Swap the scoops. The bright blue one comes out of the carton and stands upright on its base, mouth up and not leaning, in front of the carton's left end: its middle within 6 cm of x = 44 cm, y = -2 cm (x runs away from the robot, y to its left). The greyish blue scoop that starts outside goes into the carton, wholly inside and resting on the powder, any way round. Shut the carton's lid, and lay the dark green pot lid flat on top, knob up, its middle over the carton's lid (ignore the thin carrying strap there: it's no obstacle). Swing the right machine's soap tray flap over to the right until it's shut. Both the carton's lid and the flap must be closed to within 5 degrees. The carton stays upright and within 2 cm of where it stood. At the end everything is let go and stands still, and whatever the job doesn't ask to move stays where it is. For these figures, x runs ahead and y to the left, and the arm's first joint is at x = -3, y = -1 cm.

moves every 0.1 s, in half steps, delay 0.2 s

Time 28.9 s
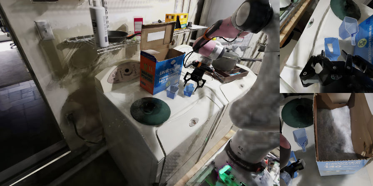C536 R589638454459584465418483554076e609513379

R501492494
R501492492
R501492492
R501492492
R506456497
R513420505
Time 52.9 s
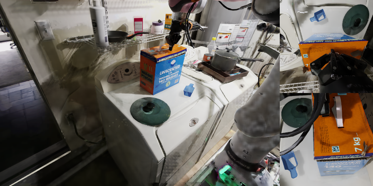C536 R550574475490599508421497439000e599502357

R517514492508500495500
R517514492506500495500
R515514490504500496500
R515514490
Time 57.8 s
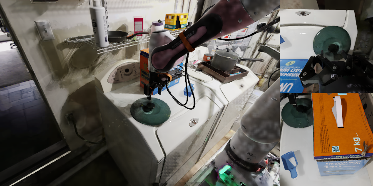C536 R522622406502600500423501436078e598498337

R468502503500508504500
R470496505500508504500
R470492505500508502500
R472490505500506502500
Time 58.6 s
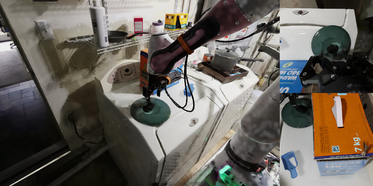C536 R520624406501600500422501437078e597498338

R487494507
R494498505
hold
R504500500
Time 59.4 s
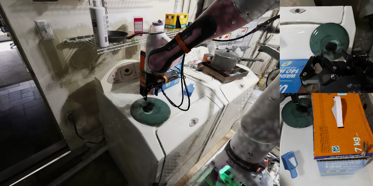C536 R517623407500600500420500439078e596498340

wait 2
R502518498
R502540500
R502560500
R502574502
R502576502
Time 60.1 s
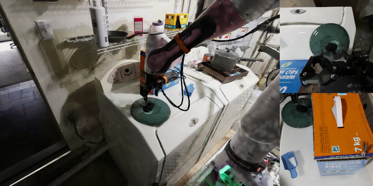C536 R517626406501600499421500439078e595499341

R502572502
R500558502
R500546502
R500532502504500504500
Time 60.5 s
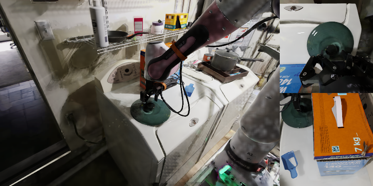C536 R518635406502600498421500439078e592500346

R500526502506500503500
R502518502506500503500
R504514502
R504512502504502502460
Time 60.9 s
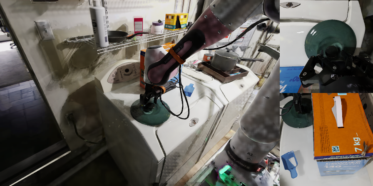C536 R517638406501600498421500439078e590501349

R504510502504502502460
R504510502504502502460
R504508500504500502460
R502506500502500502460
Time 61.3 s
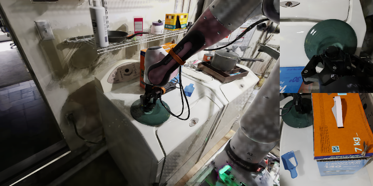C536 R517639407501600499421500439060e590501349

R504506498502500502460
R504506498502500502460
R504506498
R504506498
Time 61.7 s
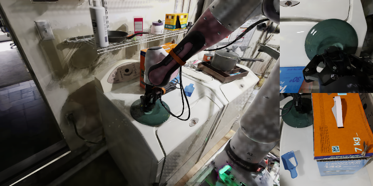C536 R517639407501600499421500439055e590501349

R504506498
R504506498
R504472496
R503436494
R503402492
R501368490
R497378490
R493402491
R491432491
R491454489
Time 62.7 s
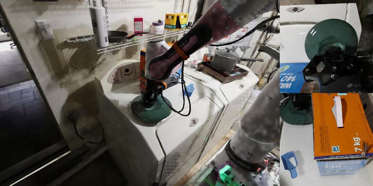C536 R519630407502600501420502440055e594499343

R493468493
R494478499
R496488502
R498496504
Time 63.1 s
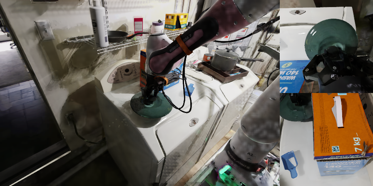C536 R518623405500600500421500439055e597498338

R498502504
R500502504
R500504504
hold
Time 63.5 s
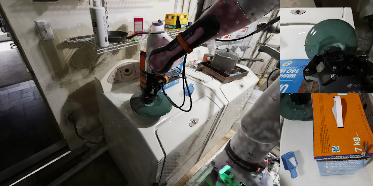C536 R518622405500600500421500439055e597498338

hold
R496504500
R496504500
R496456498
R498410498
R498366496
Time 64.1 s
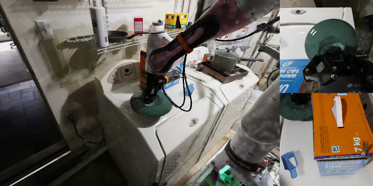C536 R518622405500600500421500439055e598498337

R499338494
R503328492
R507332489
R507338491
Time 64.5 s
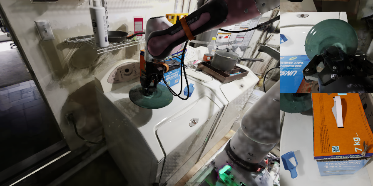C536 R516602405501600499421500439055e602498331

R505344493
R504348500
R503350506
R510364537
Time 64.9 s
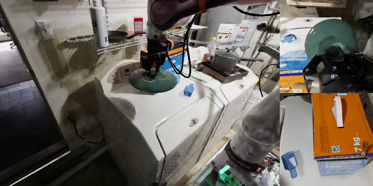C536 R517577403500600500421500438055e607497325

R517376567
R522420594
R526458612
R525488620
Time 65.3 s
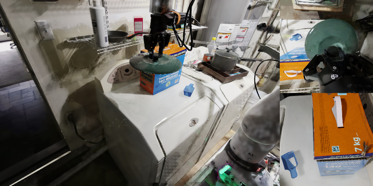C536 R519559406498600500421499438055e608497325

R517504597501502494490
R515508597501502494490
R517506599503500494490
R524504608503500494490
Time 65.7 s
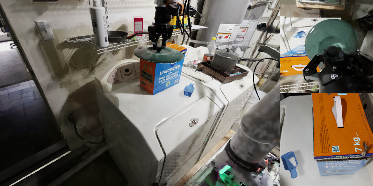C536 R524556419497600498421497439055e605497332

R520502590505502493490
R522502594503502494490
R523502598503502494490
R526502608504500496490
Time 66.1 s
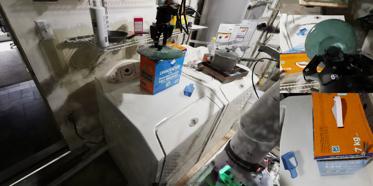C536 R527556431498600498421497439055e602498338

R522502592506500495490
R522504594504502496490
R525504598503502494490
R528504608503500494490
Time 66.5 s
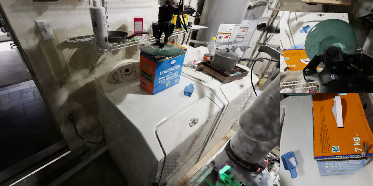C536 R530556442498600498421497439055e599499345

R522504592503500494490
R525508596503502494490
R525510600503502494490
R528510606506502495490
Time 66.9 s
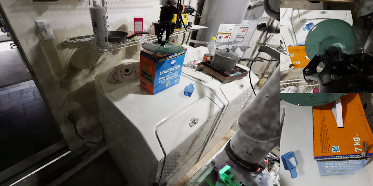C536 R533557451498600498421497439055e597500351

R534516613504500496490
R537524615504500496490
R528520590503500494490
R525522584504502496490
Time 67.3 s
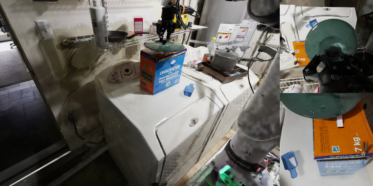C536 R537558463498600499421497439055e594503359

R522520576504502496490
R524518572504502496490
R523514560504502496490
R517520546
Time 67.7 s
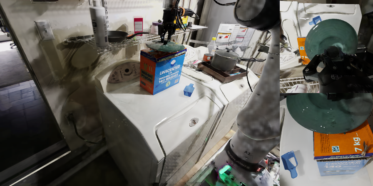C536 R540561473498600499421498439055e592507366

R510524533
R507526525
R505528524
R507522523506500495490
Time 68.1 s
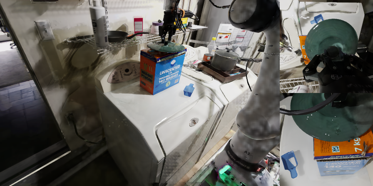C536 R542564476499600498421498439055e591509369

R507522523506500497490
R507522523506500497490
R507524523506502497490
R507526523508502497490
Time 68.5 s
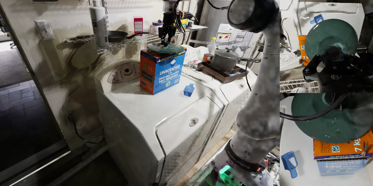C536 R542566477499600497421497438055e591509370

R507526523508502497490
R506528521508502497490
R508524519506502497490
R508520519506502497490
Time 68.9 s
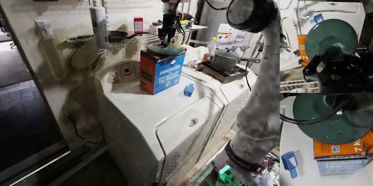C536 R542567477499600497421497438055e591509371

R508516519506502497490
R508514519508502497490
R508514519508502497490
R508514519508502497490
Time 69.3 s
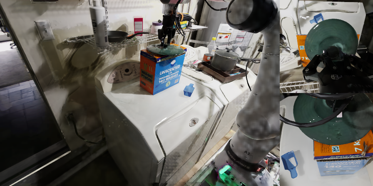C536 R541568477499600497421497438055e591509371

R507512513506502497490
R507508507
R504506502
R502504500
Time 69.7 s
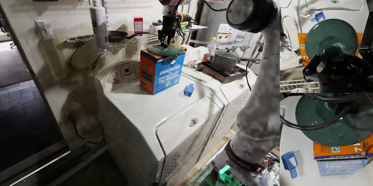C536 R542569479500600500421500438055e591509371

R502504496
R502504496
R502502496
R502502496
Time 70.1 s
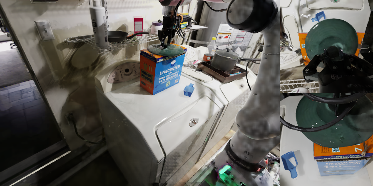C536 R542570480500600501421501438055e591509371

R502502496
R501502494
R501502494498502500525
R501502494498500500525
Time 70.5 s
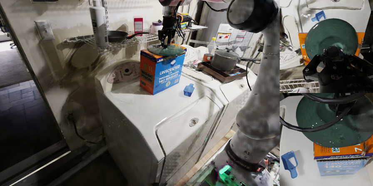C536 R542570480500600501421501439055e591509370

R500502496498500500525
R500502496498500500518
R496506496498500500509
R496506496
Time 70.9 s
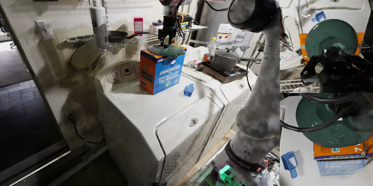C536 R543569480500600501421501439080e592509370

R496506498
R496504500
hold
hold
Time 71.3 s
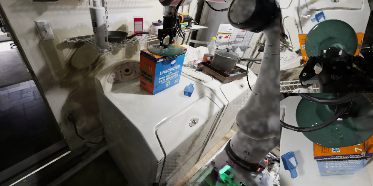C536 R543570479500600501421500439080e592509370

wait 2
R504464496
R511428491
R536410476500508500500
R560406463500516500500
R582436455500524500500
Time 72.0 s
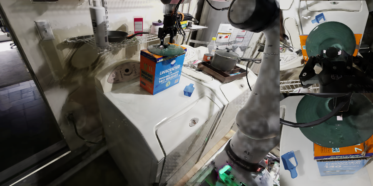C536 R544564478501600500420500440080e592508369

R589466450500528502500
R590494444500530502500
R565506453500522502500
R563510453502522502500
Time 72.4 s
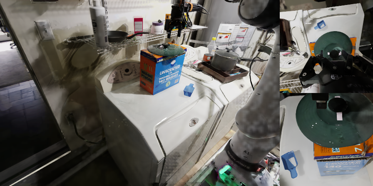C536 R556556472501600499413501450080e596504362

R565512453504524502500
R577512447504528502500
R562508459504520502500
R566508457506522503500
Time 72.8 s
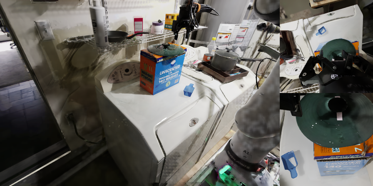C536 R564557466501600498409500460080e600501355

R570510456506524501500
R579512451506528501500
R562510463506522501500
R562520463506526501500
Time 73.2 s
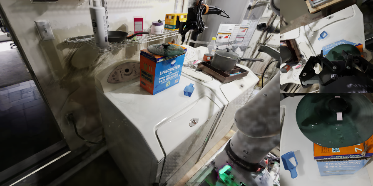C536 R574558460501600497404500471080e604499347

R564532463506530499500
R562538463506532499500
R561554467508534499500
R555566470508536497500
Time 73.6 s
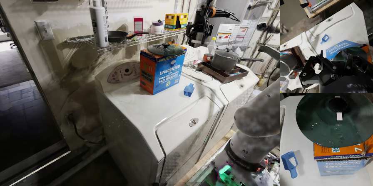C536 R584562453500600497401499487080e608498339

R546566475508532497500
R534576482506532495500
R525582491508532495500
R520590498508532495500
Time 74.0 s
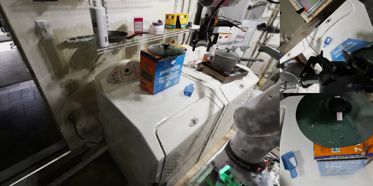C536 R589572449499600497400499505080e610497334

R514594500506532495500
R510594503506530495500
R505594510506530495500
R505568511506520495500
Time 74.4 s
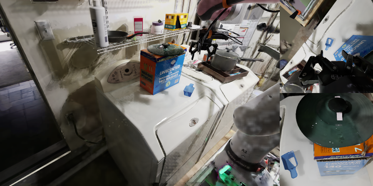C536 R590586448498600497402499521080e610497333

R504570514506520495500
R502574516506522495500
R502580516506524495500
R502568516504520496500
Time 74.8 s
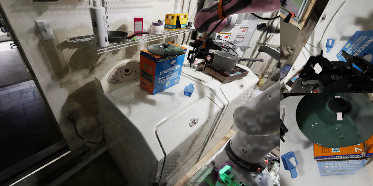C536 R590596448499600498405499532080e609497335

R502562516504518498500
R502552516504516498500
R502546516504514498500
R502540514504512498500
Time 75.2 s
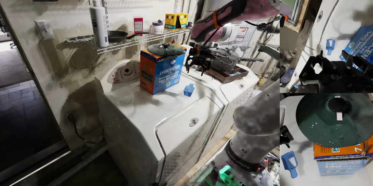C536 R589608449499600498410500543080e608498339

R502534514504510498500
R502528514504508498500
R502524514504506500500
R502520514504506500500
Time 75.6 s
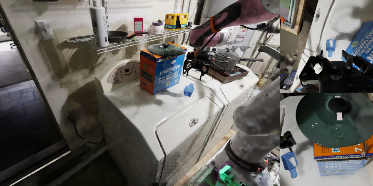C536 R589613449500600498412501548080e607498342

R502520514504506500500
R499522512504506500500
R499516512504504500500
R499510512
